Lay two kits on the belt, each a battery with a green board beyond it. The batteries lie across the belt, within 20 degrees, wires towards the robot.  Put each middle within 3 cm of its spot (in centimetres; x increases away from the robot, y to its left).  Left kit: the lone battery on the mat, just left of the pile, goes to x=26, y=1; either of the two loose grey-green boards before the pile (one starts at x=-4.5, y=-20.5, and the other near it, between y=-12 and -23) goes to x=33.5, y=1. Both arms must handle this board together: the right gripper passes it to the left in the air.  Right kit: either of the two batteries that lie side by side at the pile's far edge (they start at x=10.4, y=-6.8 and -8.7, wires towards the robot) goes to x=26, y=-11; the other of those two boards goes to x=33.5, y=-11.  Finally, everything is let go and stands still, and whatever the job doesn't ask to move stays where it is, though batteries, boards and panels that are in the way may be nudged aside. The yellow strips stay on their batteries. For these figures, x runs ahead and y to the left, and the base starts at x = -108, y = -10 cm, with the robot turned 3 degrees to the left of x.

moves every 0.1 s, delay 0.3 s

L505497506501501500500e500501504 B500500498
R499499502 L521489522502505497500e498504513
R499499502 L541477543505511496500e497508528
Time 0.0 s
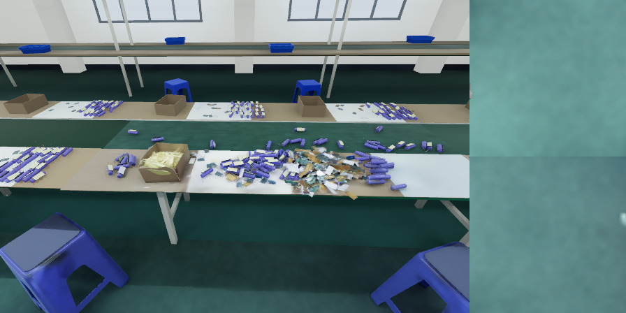C535 R606739318501592540600499501084e609651207 L383739309501589545600500498084e378648198 E500535

L560461563509517495500e496511542
L578446573511523494500e495511556
L591430575512527494500e495509568
L602416571514532496500e496505578
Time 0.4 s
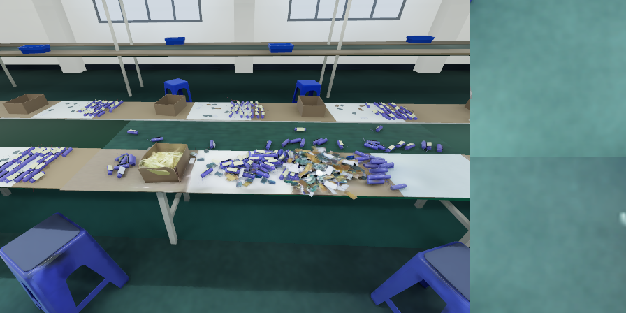C535 R606739318501592540600499501084e609651207 L399730326513585551598497480084e377650210 E500535

L608405559517537498500e496497586
L608398541518541501500e496488591
L603398521519543505500e498479595
L593403502521545508500e498468594
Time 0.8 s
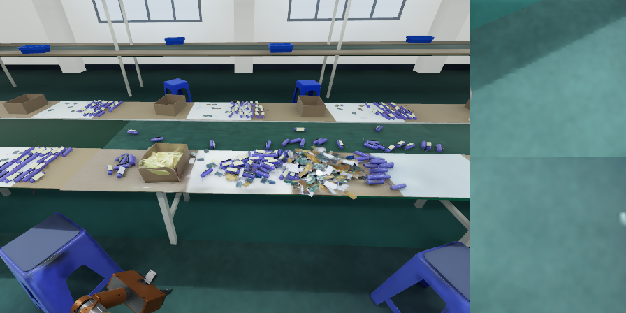C535 R606739318501592540600499501084e609651207 L443695356544572554576502435084e376650241 E500535

L577415484521546511500e497457591
L560429470520545515500e497448586
L538446464520543518500e497440579
L518461462519542520500e495435569
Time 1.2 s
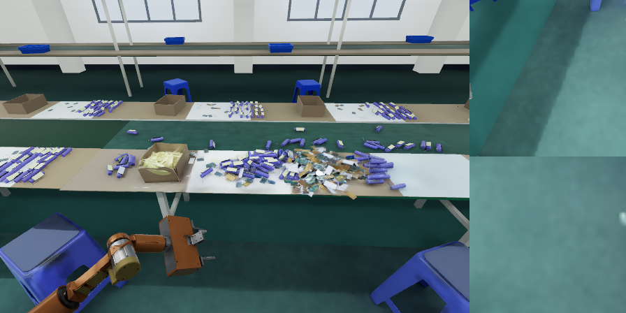C535 R606739318501592540600499501084e609651207 L483655357567565535516534407084e375638280 E500535

L500474464516539522500e495432559
L484483470513534523500e494431549
L472489476511530522500e493433539
L463493481508527521500e491438529
